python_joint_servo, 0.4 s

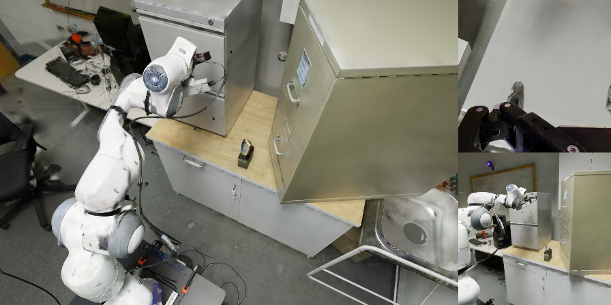R joints -1 6 14 -86 9 157 -33, 761 167 556, 87 27 -40, -42 85 -33, 82. Camera 108 -355 1104, 50 28 -82, 50 -87 0
arm.servo_j([-0.013, 0.105, 0.242, -1.494, 0.150, 2.743, -0.572])
arm.gripper.move(0.082)

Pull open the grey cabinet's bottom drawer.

arm.servo_j([0.080, 0.030, 0.139, -1.685, -0.806, 2.859, 0.136])
